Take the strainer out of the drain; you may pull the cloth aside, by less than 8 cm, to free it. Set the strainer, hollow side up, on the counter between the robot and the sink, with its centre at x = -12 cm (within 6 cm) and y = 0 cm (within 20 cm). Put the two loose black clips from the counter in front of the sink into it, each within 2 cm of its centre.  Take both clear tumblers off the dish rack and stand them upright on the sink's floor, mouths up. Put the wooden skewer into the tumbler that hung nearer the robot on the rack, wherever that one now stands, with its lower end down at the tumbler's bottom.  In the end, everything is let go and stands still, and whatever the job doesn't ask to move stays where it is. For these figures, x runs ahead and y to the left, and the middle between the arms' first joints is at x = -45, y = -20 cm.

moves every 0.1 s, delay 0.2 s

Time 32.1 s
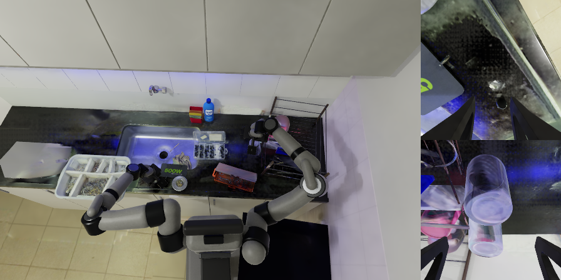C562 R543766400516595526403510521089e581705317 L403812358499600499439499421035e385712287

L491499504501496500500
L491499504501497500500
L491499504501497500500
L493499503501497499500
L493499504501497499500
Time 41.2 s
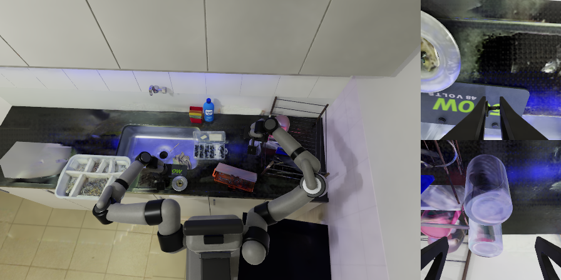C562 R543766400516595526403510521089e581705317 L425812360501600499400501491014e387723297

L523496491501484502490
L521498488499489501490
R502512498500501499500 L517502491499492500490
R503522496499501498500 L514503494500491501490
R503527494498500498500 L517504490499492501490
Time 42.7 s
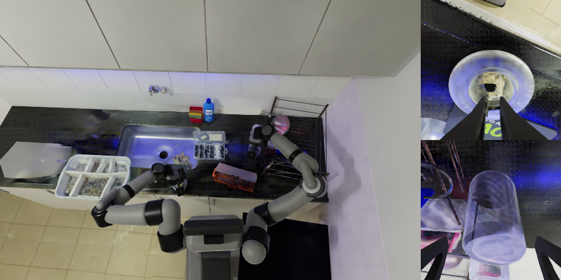C562 R546778399520595524404514522089e582708317 L439814355500600501406500465014e386723295

R500506499 L501505498
R499500502501500499460 L501504498499499500514
R499500501501500499460 L501502499499499500508
R499500501501500500470 L500502499499500500507
R499500500500499500487 L500502499
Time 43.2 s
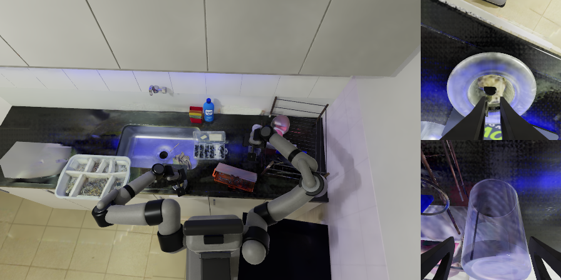C562 R546782398520595522404515523059e582707318 L439815355500600501406500465022e387724295

R499500500500499500487
R499500501500500500487
hold
hold
hold
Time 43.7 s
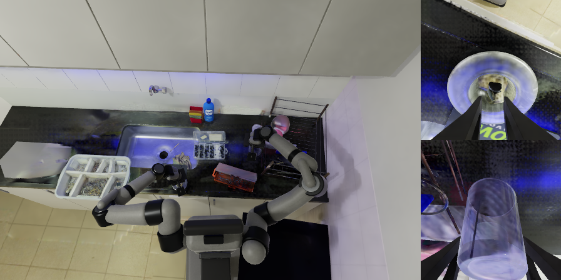C562 R546782398520595522404515523059e581706318 L439815355500600501406500465022e387724295

hold
R497481500 L500486500500498500500
R494462501 L500471502499497499500
R493447503 L500459510498492496540
R494444505 L499455518497487494540
R494448503 L499456521496484494540
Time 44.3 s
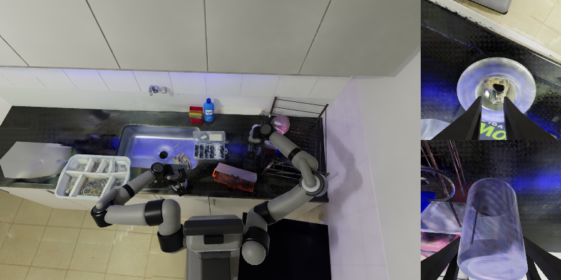C562 R544772398519596522404514522059e580702317 L441808354506600496409504460035e387721295

R493449503501501500490 L497460520495483494535
R485458501499503507490 L498461519495484493524
R478467500497505513490 L498461519495484493510
R477484498495505516490 L498461519496484494500
R479493497495505516490 L498461519496484494500
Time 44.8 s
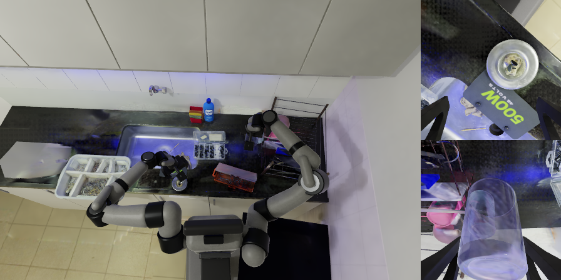C562 R535750398509598520403504524059e576693316 L443789362523597489424511435089e387713294

R487498498496504511490 L498474513498490497500
R485500499496505512490 L497474513497490497500
R481501499496506515490 L500469513495487494500
R485501499497504512490e505509501 L499475512497490496500
R485501498496504512490 L500472513498490496500
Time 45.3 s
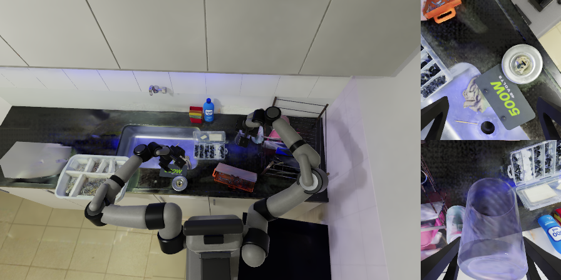C562 R525748396488599512406485531059e576693317 L443775368536592487443511418089e388709294

R480500498496505516490 L501469513496487494500
R485498499497504512490 L500475511497490496500
R483497499497504513490 L500472512498491496500
R478497498496505516490 L503468512495488494500
R483498499497504512490 L500474511497490496500
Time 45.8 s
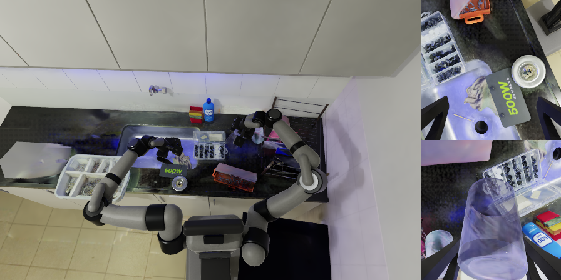C562 R518750395471595506412471538059e577697318 L443764373546588490460511409089e388706294

R484499498497504512490 L501471513498491496500
R478498498496505516490 L503468513496487493500
R482497498497504513490 L501474511497490495500
R484499498497504513490 L502471512498491496500
R479497498496505516490 L503468514496487494500
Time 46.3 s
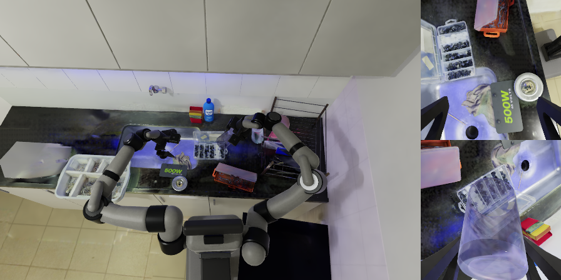C562 R508750394451587503423456546059e578700318 L444751379557582494480507402089e389704295

R483495499497504513490 L502473510498491495500
R484498499497504513490 L502470511499491495500
R478496498496505516490 L502467513496487493500
R483496498497504513490 L501473511497490495500
R484499498496504513490 L502484506501497499500
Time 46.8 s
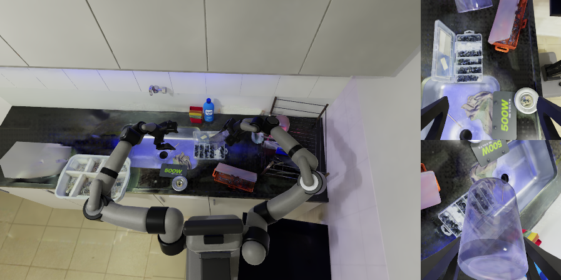C562 R498749392433574502438443554059e579704319 L444740384566575499500498400089e390702296

R479496499496505517490 L502495502
R474496498495506520490 L500497502
R473498497494506520490 L499498501
R473499497494506520490e496504507 L499498501
R474499498494506519490e494501509 L499498501
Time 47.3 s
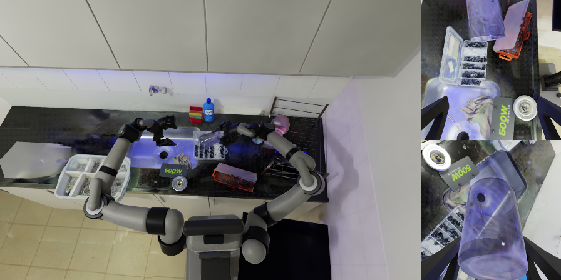C562 R488748391416554503460433563059e580709320 L445736386567574501502499400089e391701297

R473498497495505518490
R474497497495505519490 Le502495498
R476497497495504518490 Le502495498
R480499497495504516490e487497513
R483498498496503513490e486491513 L502498501
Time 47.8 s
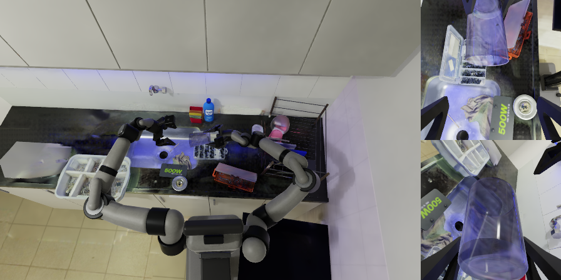C562 R475748390404526508487432572059e577712324 L444736386566575501503498400089e391700297

R490497499498501506490 L501499500
R492495500499501506490
R493494502499503507490
R492495501498503508490e491494507
R493498500498502506490e489491508
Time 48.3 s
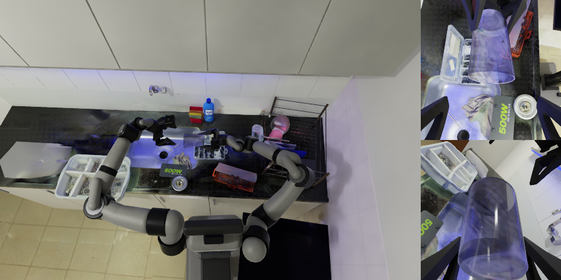C562 R469748388401513510499434575059e573712328 L445735386567575502503499400089e391700296

R494497501499501505490
R495496501499501505490
R495496501499502506490
R496496501499502505490
R498496501499501503490e495496503
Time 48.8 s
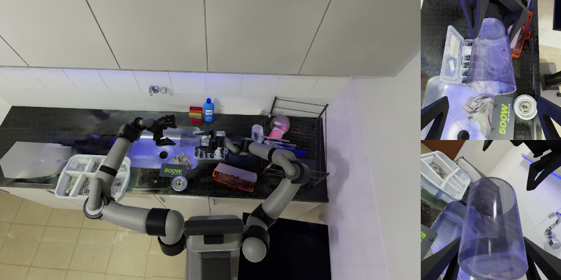C562 R466748387401506512505436577059e569711330 L445735386567575501503499400089e391700296

R500496501e496494502
R501495502
R502496502
R502497502
R502497502
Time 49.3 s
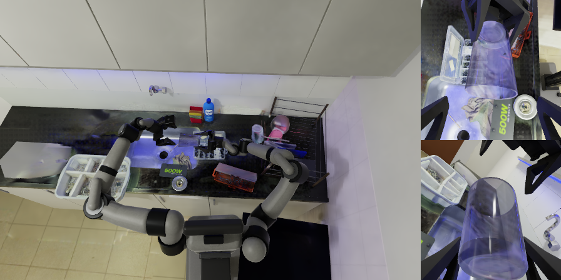C562 R464748387401504512507437577059e568711331 L445735386567575501503499400089e391700296

R502497502
R501498502
hold
hold
hold
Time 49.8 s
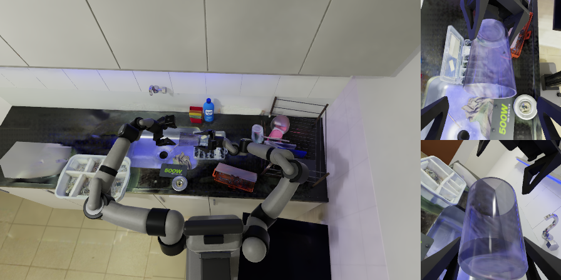C562 R465747387401503512507437577059e568711331 L445735386567575501503499400089e391700297

L510512501
L519523502
L519522499
L521524498498502499500
L521527501
L516524499
L511514496498502500466
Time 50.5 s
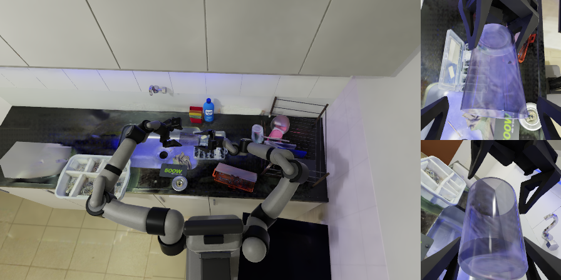C562 R465747387401503512507437577059e568711331 L452743388568574503504501400089e392702299

L502503499500501500466
L499501500500500500479
L499501500500500500487
L499501500500500500487
L499501500500500501487
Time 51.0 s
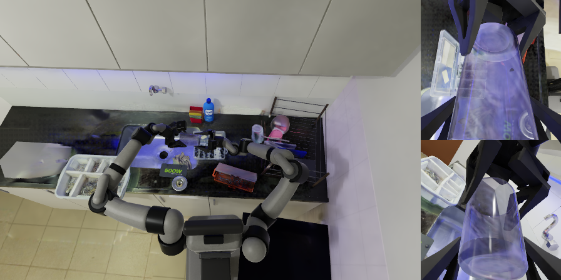C562 R465747387401503512507437577059e568711331 L456748387568573500502499400069e392705301

R500500500500500500531
R500500499500500500531
R500501499500500500524
R500501500500500499505 L501498499
L501498499
L501498499
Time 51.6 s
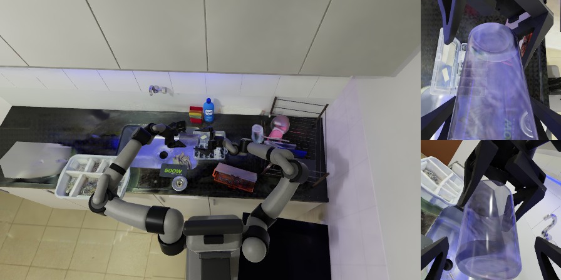C562 R465747387401503513508437577088e569711331 L455749387568574501502499400069e392705301

L502499499
R515504500 L486497500
R529506499 L471495501
R528506500 L470496502
R527504501502497494500e507491493 L470506506502501507490
R530506502504494488500e504484493 L472514507505505513490
R522504503504496490500 L482511506503503509490
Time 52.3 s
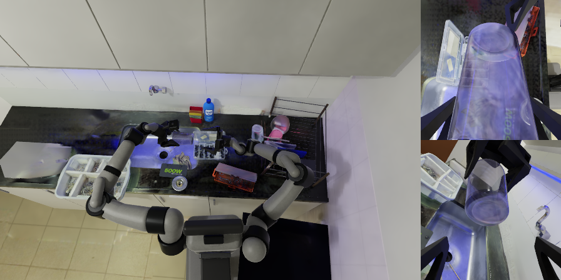C562 R475748388401505512507437577088e573711328 L445747388565576502502501400069e391704299

R517498505505496489500 L487512507503503510490
R519503505505494484500 L488517509505506514490
R523503508507494481500 L486520512507507517490
R523500510508494481500 L488520511507507517490
R522502508506494481500 L487520511507506518490
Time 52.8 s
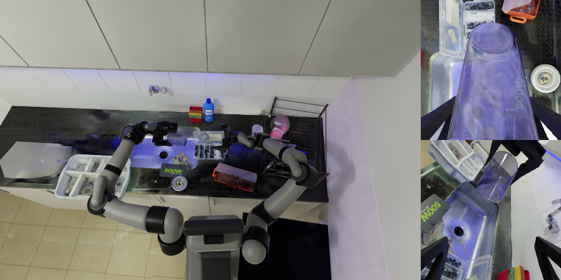C562 R486750392404527506485431571088e574704326 L436754392545589505493510401069e391705301

R523503509506494481500e499493497 L487520511507506518490
R522504507506493480500e499495498 L488519512507507518490
R523504508506493481500 L490518512507508517490
R523503509506494481500 L491518513508507517490
R522502509507494481500 L489518513508507518490
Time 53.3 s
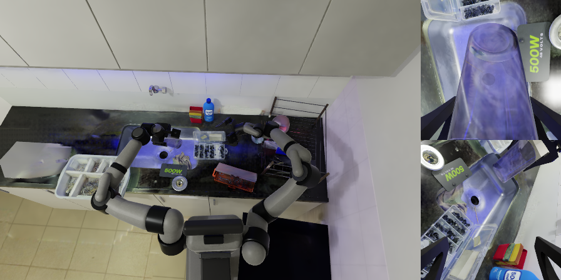C562 R498751397416555502457433560088e572699325 L428765397515598511478514403069e393707304

R523505508506494480500e496497502 L489517513508507518490
R524505509505494480500e497501502 L490517513508507517490
R522504509505494481500 L490517514508507517490
R523505509506494481500 L490517514508507517490
R523506507505493480500 L490519514508507517490
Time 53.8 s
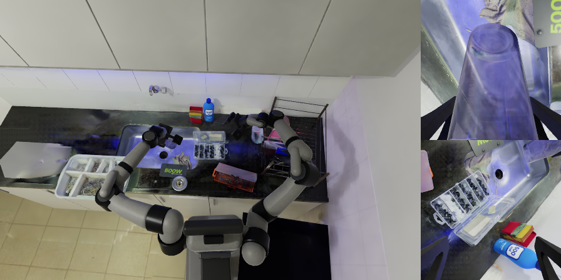C562 R510751403437578504432443547088e570697325 L420774403486596522462515409069e395710307

R523503508506493480500e495501504 L488520514508506518490
R523501509506494480500e497504504 L486524515508506518490
R522503509506494482500 L487526516508506517490
R525508509505495482500 L488531517507505516490
R522508507504494482500 L488533517506505516490
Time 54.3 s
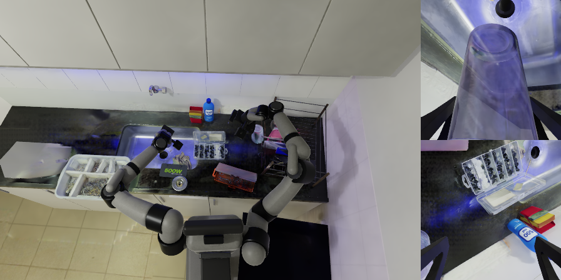C562 R520751408464593509413463533088e567696327 L414783410460584538447513416069e397714312

R513505504502496487500 L494525513505504511490
R511502505502496489500e500509503 L496525513504504508490
R513503505503496488500e502511503 L495527518504503508490
R516504506503496488500 L494533519504503508490
R513506503501498492500 L500526510502502505490
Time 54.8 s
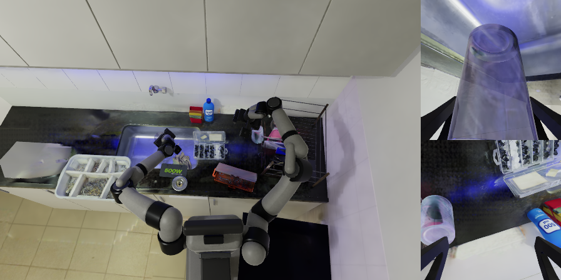C562 R527752412485598515405481523088e565697328 L409796417447571546440507420069e402723318

R513507503502498491500 L502526510
R515507505503497489500 L500527516501501502490
R516506506503496488500 L499531520
R509504504502497492500e501509503 L504524511
R510507504502497492500e502511503 L507527510
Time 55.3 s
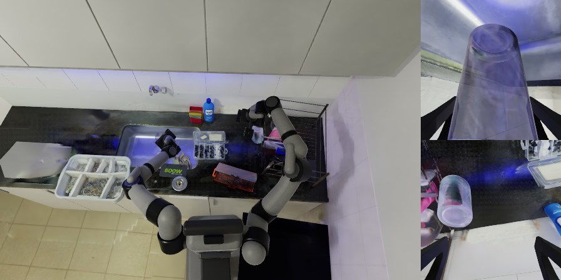C562 R536754414501598520402497519088e565698329 L406809425443567548439506421069e409734324

R518512505502497490500 L504529515
R524514507502497489500 L502531517
R516511505502498493500 L505526510
R509512504501498497500 L508522509
R508514503 L505519510
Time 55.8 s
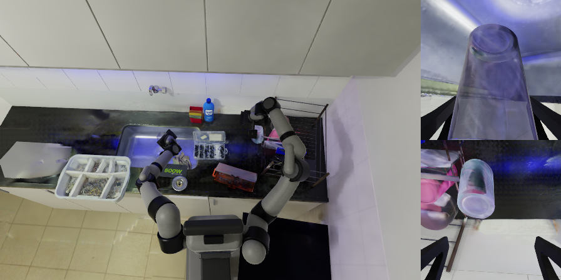C562 R543758417515596525402512514088e566702330 L406822430443567548439505421069e419743330

R510519502 L503515510
R508517501 L505515506
R506511502500500499500 L507513505
R504508502 L506511504
R503507502 L505509504
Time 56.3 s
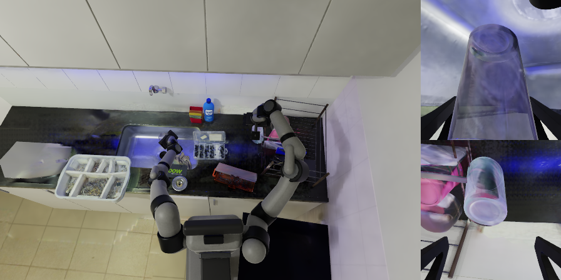C562 R547763418516595525402513514088e566705331 L406829434444567548439506421069e429748334

R502507501e499498501 L505508503
R503507501e499496500 L505508502
R504506501 L505509501
R503505502 L504509501
R501504502 L506506502
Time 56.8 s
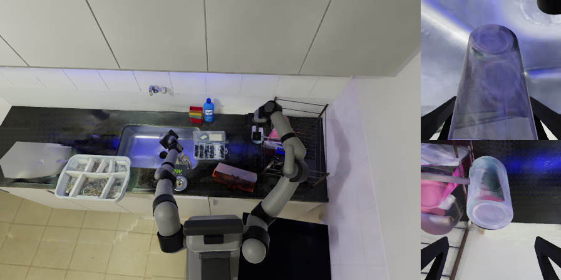C562 R549765419515595526402512514088e566706331 L406832436443567548440505421069e435751335

R501504501 L507503502
R501504500 L507500502
R501504500 L504498502
R501504500 L503498502
R501504500 L503498503
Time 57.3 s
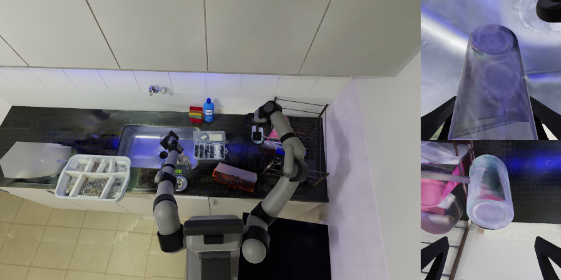C562 R549765419515595526402512513088e566706331 L407834436444568548439505421069e435754335

R501503500 L502497503
R500502500 L503499501
L502501500
L497498501
L498499500
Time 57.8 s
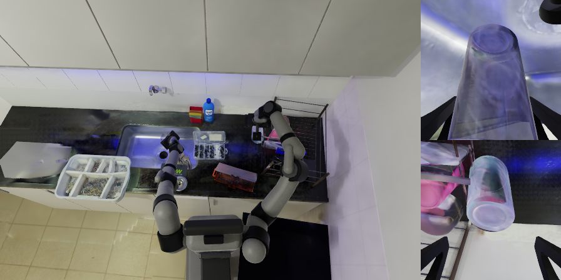C562 R549766419516595526402513513088e566706331 L409834436445568549438505422069e435754335

hold
hold
L497498501
L498499501
hold
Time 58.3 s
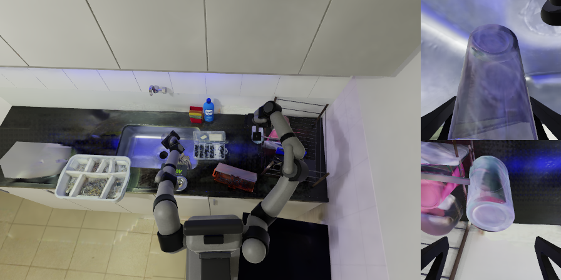C562 R549766419516595526402513513088e566706331 L409834436445568549438505422069e436754335

L502502499
L503503499
L502502499
hold
hold
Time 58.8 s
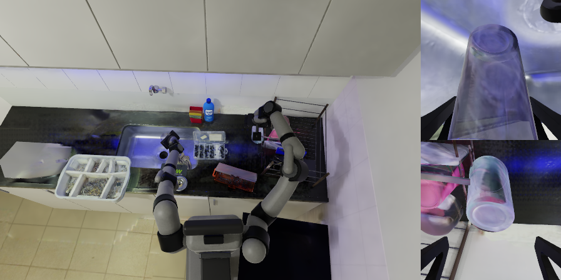C562 R549766419516595526402513513088e566706331 L408833436444567549438505422069e435754335

hold
hold
L500500499
L500502497
L499502496
L496501496501500501490
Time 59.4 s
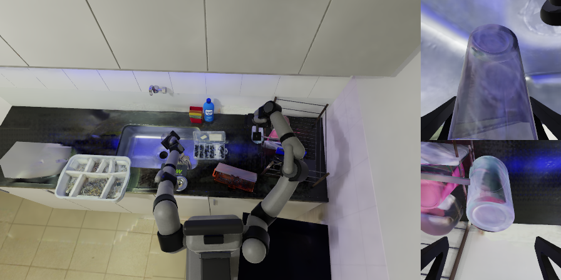C562 R549766419516595526402513513088e566706331 L410834436445568549437506422069e435754335

L495501497
L496502497
L497504497
L497504497
L499506496
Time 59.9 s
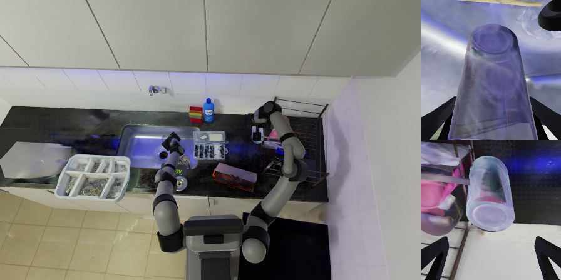C562 R549766419516595526402513513088e566706331 L409835435445567550437506423069e435754334

L499508496
L499509496
L500508495
L504509496
L503509496
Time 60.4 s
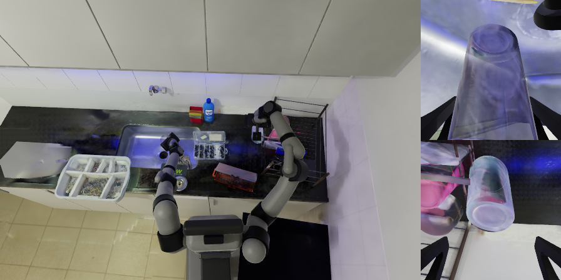C562 R549766419516595526402513513088e566706331 L407837434444566550438506422069e435755334

L501509496
L502508496
L502507497
L504509497
L500500500500500500490
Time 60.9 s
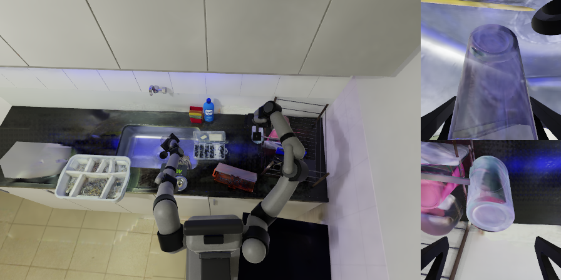C562 R549766419516595526402513513088e566706331 L407838434443565550438506422069e435756333

L500500500
L499502499
L499503498
L506503492
L510503487
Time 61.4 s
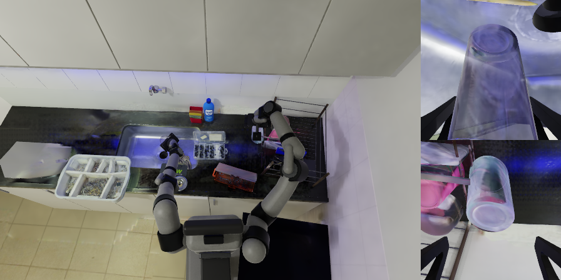C562 R549766419516595526402513513088e566706331 L406837434443565550438506421069e435756333

L506502484
L500502483e487491496
L497503480499497502490e484494494
L500503480498497501490
L496491496
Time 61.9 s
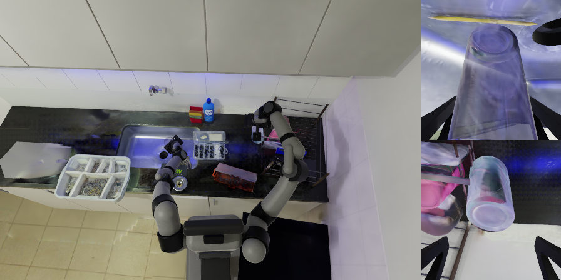C562 R549766419516595526402513513088e566706331 L413838429445565552436508423069e431752332

L488480511
L472480508498494499490
L463486498499490497490
L459499486497489496490
L457504482496488496490
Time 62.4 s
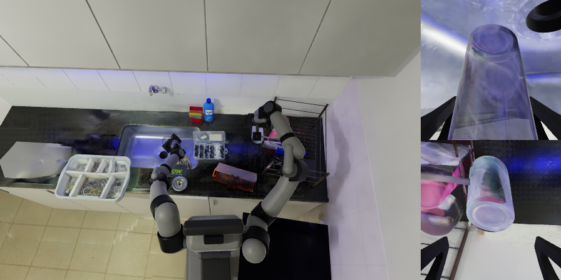C562 R549766419516595526402513513088e566706331 L408831430445567549441509420069e427748332

L460504482496488496490
L463504483496489496490
L463505482496490495490
L461505481496489495490
L460505481496489496490
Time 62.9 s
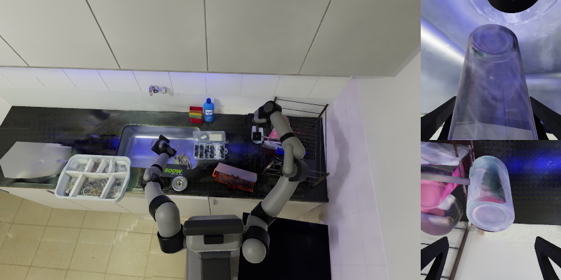C562 R549766419516595526402513513088e566706331 L391832423443574537456511411069e420746330

L472504486497493498490
L481505488497495498490
L483506488497494497490
L482505489497494497490
L485505490497495498490
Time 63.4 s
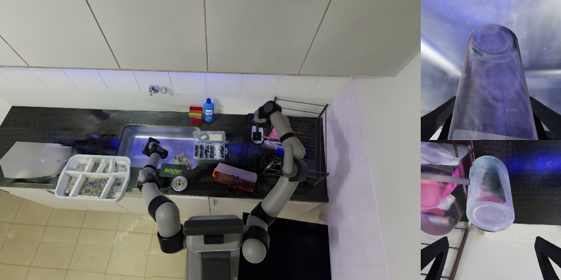C562 R549766419516595526402513513088e566706331 L377832418443577527468510406069e418745329

L490505491498497499490
L494505492498498499490
L493505493498498499490
L493504493498498499490
L492504493498497499490
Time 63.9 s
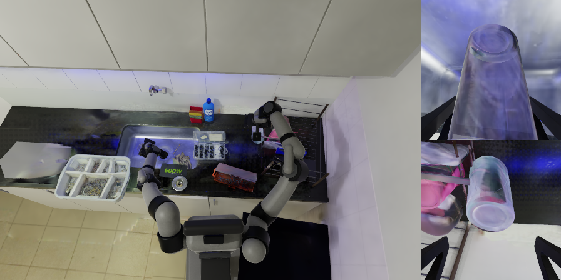C562 R549766419516595526402513513088e566706331 L373833416444579523473509404069e418745329

L493504493498498499490
L492504493498498499490
L495504494
L495503495
L498504496
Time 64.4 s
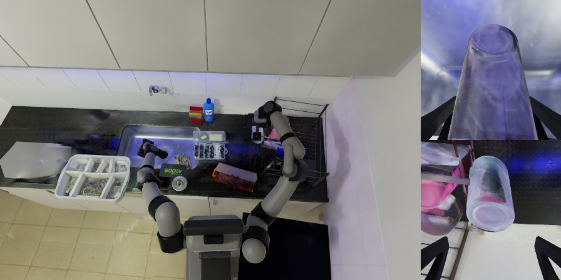C562 R549766419516595526402513513088e566706331 L371833414445580521476509403069e418745330

L498504495
L499505494
L499504496
L499502498
L499501498
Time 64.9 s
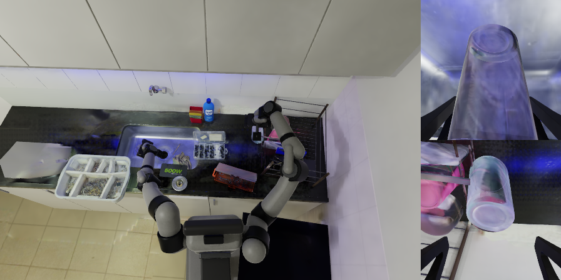C562 R549766419516595526402513513088e566706331 L370834414445581521476508403069e418745330

L500501498
hold
hold
hold
hold
